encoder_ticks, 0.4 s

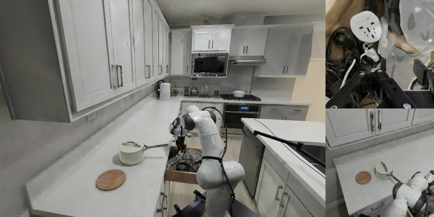R joints -20 39 -11 -95 8 132 -117, 593 -327 -75, -1 -1 -100, -99 13 1, 44. Camera -312 622 723, 75 -60 -27, -62 -78 0
1823,2486,1928,962,2137,3550,714,44

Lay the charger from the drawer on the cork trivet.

1812,2575,1938,1022,2161,3579,732,44
